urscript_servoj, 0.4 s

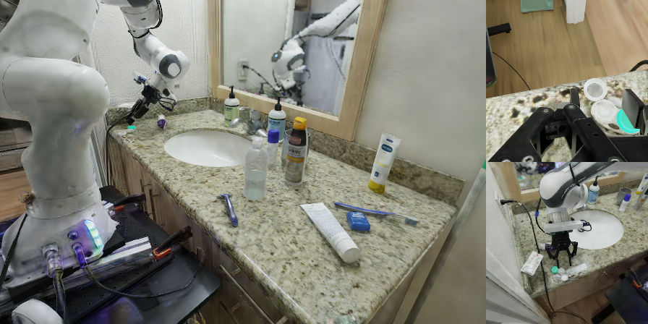R joints 30 36 9 -98 33 103 41, 352 454 59, -68 25 -69, 36 93 -1, 48. Camera -99 -579 382, 67 60 -44, 67 -74 3
servoj([0.5161, 0.6231, 0.1487, -1.7088, 0.5834, 1.7972, 0.7132])
rq_move(115)

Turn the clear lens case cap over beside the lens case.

servoj([0.5421, 0.6451, 0.1566, -1.7531, 0.6055, 1.8767, 0.6882])
rq_move(114)
